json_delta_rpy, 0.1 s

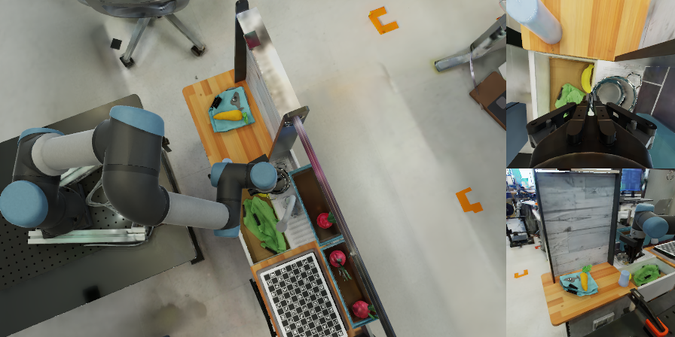R 642 -122 41, 5 0 -100, 98 17 5, 5. Camera 533 -297 1481, 6 17 -98, 94 -33 0

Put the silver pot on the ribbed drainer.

{"arm": {"position": {"x": 2.3, "y": 0.1, "z": -1.7}, "grip": 0.00}}
